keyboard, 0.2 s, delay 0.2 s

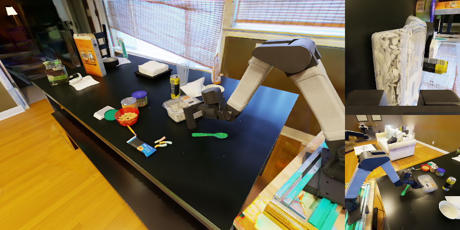R 108 452 702, -48 42 77, -23 -91 35, 10. Camera 524, -3 58 81, 100 5 0

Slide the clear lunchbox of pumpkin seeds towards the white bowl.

> d25 w3 x5
